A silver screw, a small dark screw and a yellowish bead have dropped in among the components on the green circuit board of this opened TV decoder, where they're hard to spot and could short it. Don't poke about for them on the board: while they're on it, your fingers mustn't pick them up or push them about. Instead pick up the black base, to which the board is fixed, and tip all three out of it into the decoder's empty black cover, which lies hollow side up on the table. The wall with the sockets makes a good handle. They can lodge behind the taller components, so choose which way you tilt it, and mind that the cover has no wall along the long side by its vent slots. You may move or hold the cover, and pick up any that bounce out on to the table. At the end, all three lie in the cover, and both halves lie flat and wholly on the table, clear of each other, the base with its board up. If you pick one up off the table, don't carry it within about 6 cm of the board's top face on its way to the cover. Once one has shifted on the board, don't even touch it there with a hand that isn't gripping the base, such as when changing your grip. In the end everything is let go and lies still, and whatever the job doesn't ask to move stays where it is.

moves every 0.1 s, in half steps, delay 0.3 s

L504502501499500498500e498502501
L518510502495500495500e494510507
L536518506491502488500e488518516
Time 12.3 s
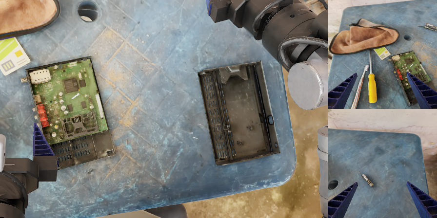C572 R583676334471557577594503533104e618642218 L490678265499558581600500501103e495616146

L552526508486504482500e482528525
L560532506482504481500e476534531
L566536501477502482500e473536539
L563536496475502486500e471540547
L559534493472500489500e469540552
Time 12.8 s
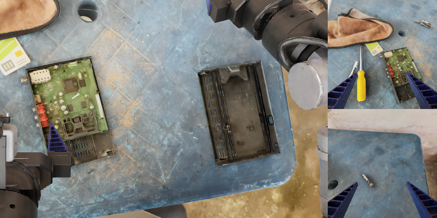C572 R583676334471557577594503533104e618642218 L498683265506566575599490500103e492620150

L548532487471498493500e468540556
L537526484472496498500e468534558
L519522480472492504500e469532561
L506514483475490509500e471528561
L493510484479490512500e474522560
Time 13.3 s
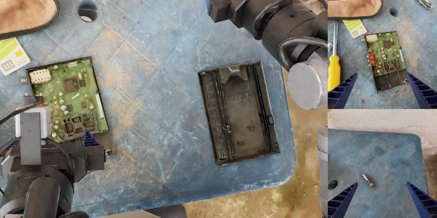C572 R583676334471557577594503533104e618642218 L511693262512582556598480508103e485629163

L485504486484490515500e475518554
L480500489488488516500e480512549
L481498492491490514500e484510542
L482498496495492511500e489506530
L490498500499496506500e492502517
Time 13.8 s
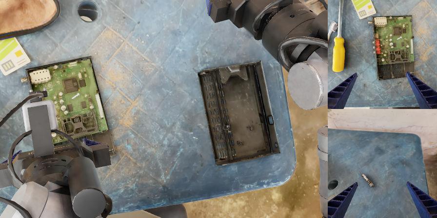C572 R583676334471557577594503533104e618642218 L510696257498592538597492522103e478636177

L496500499e496502507
hold
hold
hold
hold
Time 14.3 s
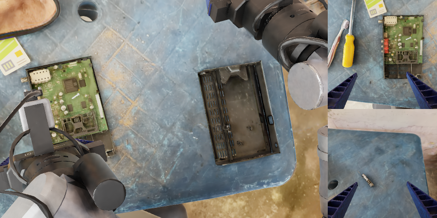C572 R583676334471557577594503533104e618642218 L507696256491593535596499527103e476637183

R509506488496500499495 L502510499500500500460
R517512473490502498495 L502522499500500500460
R531518456485504494486 L503534497498500501460
R535520447483504494488e561486485 L501540494498500501460
R536520449483504494494e572482490 L503538497500500500471
R533522446483500492486 L501534496500500500486
R532522444483502494487 L499532496
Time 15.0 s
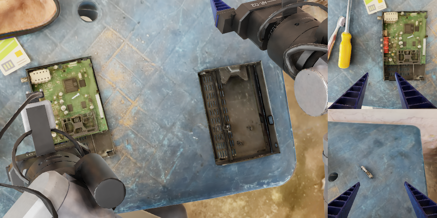C572 R587679327474564572595504531092e620641216 L508701256490593535596500527049e476637182

R538524441481504494493 L499532496
R525514463489502495500e535486492 L499520496
R525514463489502495487e537484492 L499514496
R529520447483502494487 L500514498
R536524441481504494493 L500516498
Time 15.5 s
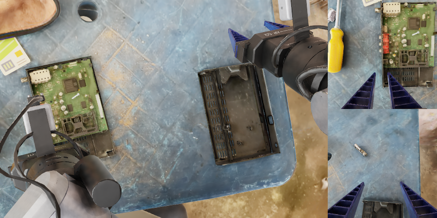C572 R597685313480576562596503528076e631638212 L508709256491593535596500527027e476637182

R525514465488502497500 L500512498
R525516463488502497487 L500508498
R535520448483504494487 L500506498
R541524440479504493493 L500506498
R525514465489502495500
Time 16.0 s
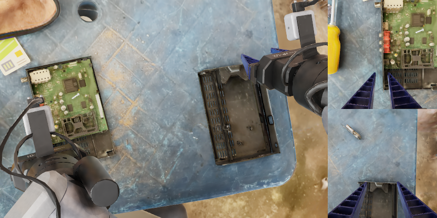C572 R603690302484584552596502526061e637635209 L508712256491593535596500527027e476637182

R522512468491502496488 L500502498498500500473
R523514462488502497488 L500500498500500500473
R525514465489504495494 L500500502500500502488
R519510472491502496500
R514508476492502498500
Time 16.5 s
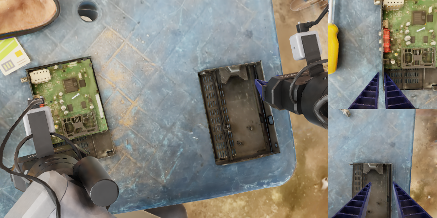C572 R611694290489591540597501524044e640632205 L508713255491594534596500527007e477637182

R512506484
R509506486496500499495
R509506488494500499495
R509504490
R506502493499502498500
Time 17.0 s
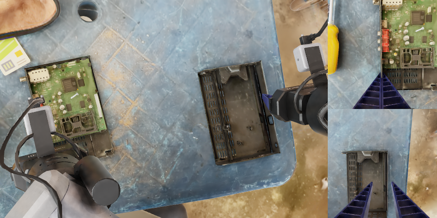C572 R615697284492594534598501522040e641631203 L508713256490593534596500527002e477637182

R506504491497502497500
R505504489
R504504491
R503502495
hold
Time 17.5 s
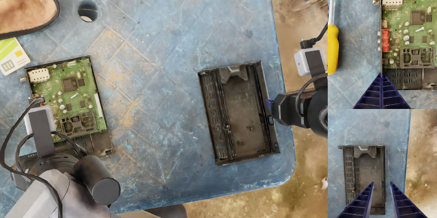C572 R616698282494595531598500521036e641630203 L508713256490593534596500527002e477637182

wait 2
R502510500498500500495
R503522503498500500495
R503534505500500500489
R503536503500502500491
R504532501500502500495
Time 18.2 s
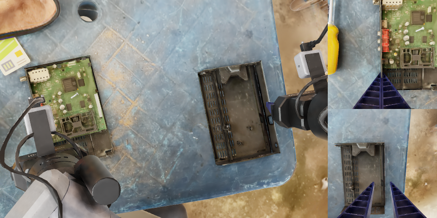C572 R617699281494595530598500521033e641630202 L508713256490594534596500527002e477637182

R501522502
R500518500
R500516502
R500514502
R500514502
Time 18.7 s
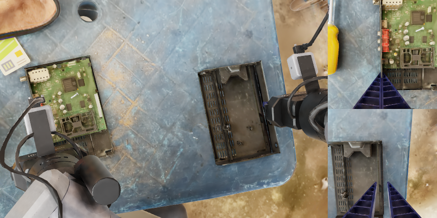C572 R618707282494595531598499520024e640631202 L508713256490594534596500527002e477637182

R500512502
R498512500
R498512500
R498508500500500502476
R500502500500500500476
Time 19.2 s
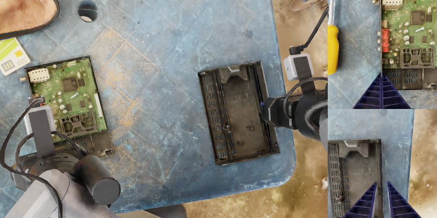C572 R619710282494595531598499520024e640631203 L508713256490594534596500527002e477637182

R500500502500500500490
hold
hold
hold
hold
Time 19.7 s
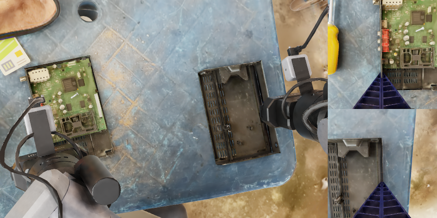C572 R618711282494595531598500520002e639632203 L508713256490594534596500527002e477637182

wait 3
R495492503
R488484506
R463480516
R443480524500496500498
R430488529502494500498
R432496529502494500498
R442500519
R446500522500496500498 L500494502
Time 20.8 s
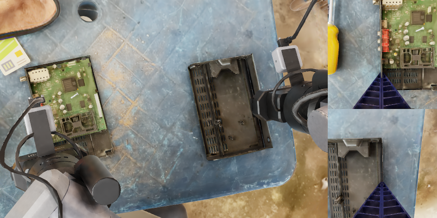C572 R610708285494595530598499521002e636635207 L508713256490594534596500527003e477637182

R437502524e483512547 L501490502
R441500523500496502498e491508547 L503488505
R454502520500494500498 L504480509
R459504517 L507472516
R460504513500496500498 L508470520
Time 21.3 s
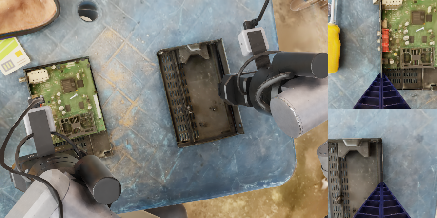C572 R594708292492595530597500524002e629639217 L507713255489594533596502527002e477637182

R471502510e503498530 L506476518
R482506506e513496526 L505476515
R488508506 L505476515
R489508504 L507476516
R491506504 L507480514
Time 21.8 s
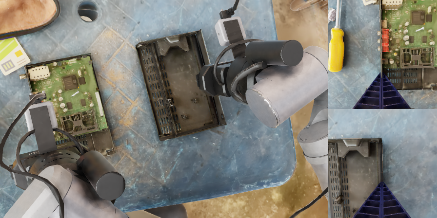C572 R585708295492595530596500527002e626640225 L508708256489594532596502527002e477638184

R493506504e509496512 L505482513
R495504503e513494513 L505484513
R498504501 L505484513
R496506501 L505484513
R498506501 L505482513
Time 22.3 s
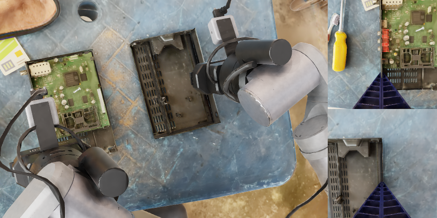C572 R583710296492595530596500527002e627640228 L508705257489594532596502527002e477638185

R498502501 L504486511
L504492511
Re509496506 L504494509
Re509496506 L504494509
L504494509
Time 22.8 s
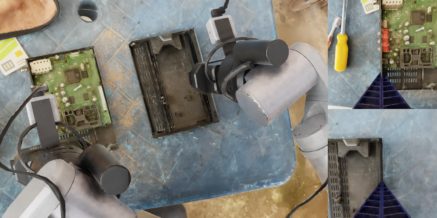C572 R583711296492595530596500527002e627640229 L508703258489594533596502527002e478638186

L504494509
L503494507
L501496504
hold
hold
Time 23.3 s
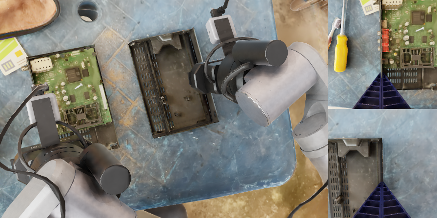C572 R583711296492595530596500527002e628639229 L509702258490594533596501527002e478638186

hold
R500500500500500500524
R500500500500500500524
R500500500500500500516
hold
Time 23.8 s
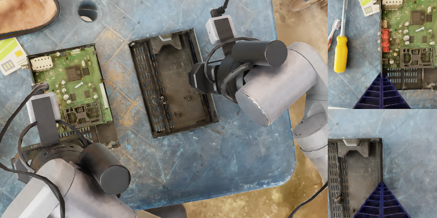C572 R583711296492595530596500527005e628639230 L509702259490594534596501527002e478638186

hold
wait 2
R500486500
R500472500
R517454508 L504500507500504500498
R534444512 L507498516500510500498
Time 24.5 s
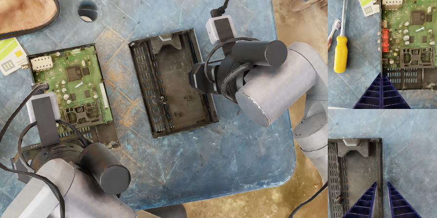C572 R583711296492595530596500527024e629639230 L509702259490594534596501527002e478638186

R528462511 L504498511500508500498
R536474512502500500505 L504498517501512502498
R555476513500500500505 L511498525500520502498
R568472518 L513496532500522502498
R564474515 L511496533501522502498
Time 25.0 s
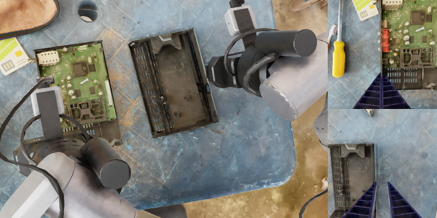C572 R588701298491595530596500528025e633637231 L510701262492593535598500521002e477639189

R566474515e549472503 L512496536501522502498
R568474516e551470504 L512496536500524502498
R543484510 L507498522500514502498
R541484510500500500507 L505498524501512502498
R555478513500498500507 L512498529500520502498
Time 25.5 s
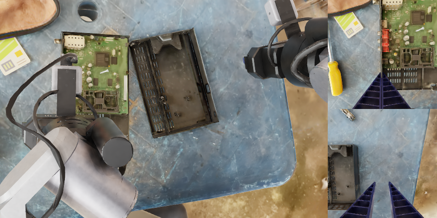C572 R604694302491595530596500528029e644632232 L514700270499593536600501500002e475639198

R571474521 L514494536500524502498
R541486508 L505498522501514502498
R543486508 L505498524501514502498
R555480511 L512498529499522504498
R568476518e534466502 L514494536501524502498
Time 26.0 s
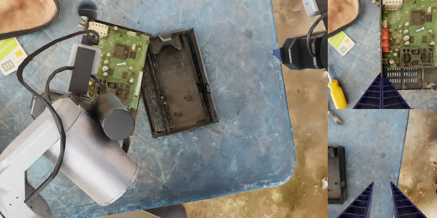C572 R617689305491595530596500528035e652626232 L517698277504593536599502483002e473639207

R555480513e530470503 L519498541500530502498
R545484508 L522500548499534504498
R524494503 L523500551501534504498
R510500500 L526502545501536502498
L527504543501536502498
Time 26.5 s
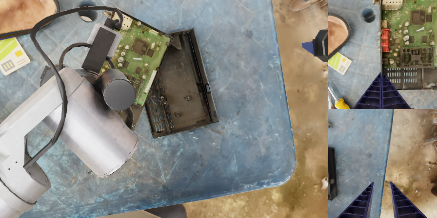C572 R629683309491595530596500528035e658621232 L522697286511593535592504460002e472637216

L526506545501536504498
L529506544499536504498
L527506543499536504498
L525502543501534504498
L525500543503532505498
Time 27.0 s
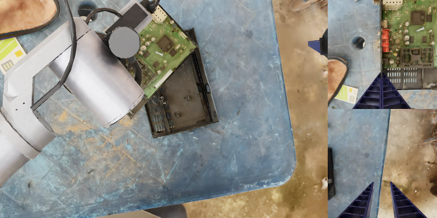C572 R631683309492595530596500528035e659620232 L530697298520593531573507431002e474632230

L522490536510530511498
L518482529513526513498
L520474521517524516498
L516468518523522518498
L522468511521522515498
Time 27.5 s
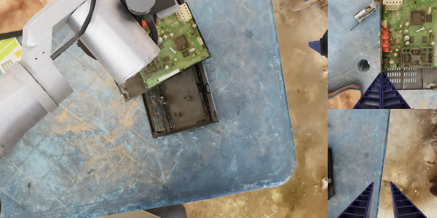C572 R632683309492595530596500528035e659620231 L537696309524593528548514413002e478627242

L521470509519520515498
L519472506520518513498
L521472505518518512498
L519474505520520513498
L521472505522520511498
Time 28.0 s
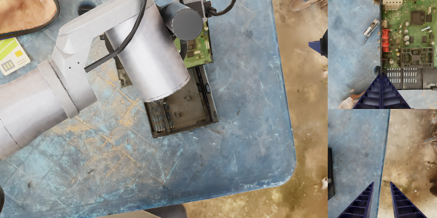C572 R632683309492595530596500528035e659620231 L541687314517589542527537411002e480625246

L521476499521520509498
L519478498521518509498
L513486497515514508498
L512490494511512505498
L508488500512510503498
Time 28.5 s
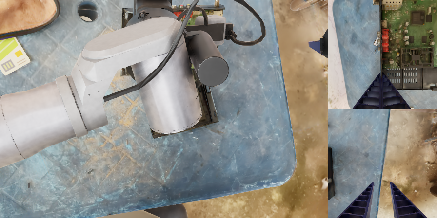C572 R632683309492595530596500528035e659620231 L547680315517581556508555417002e479624246

L509492496510510502498
Re505492503 L505496495509508504498
Re505492503 L505498495507506504498
L503500497
L503498497503504503498
